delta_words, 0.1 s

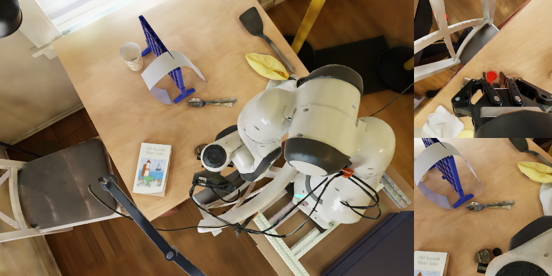R 28 1216 195, 3 99 12, -97 0 22, 44. Camera 1236, -1 97 23, 100 1 0

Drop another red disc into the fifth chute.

R down 8 tipaway 0 close 1
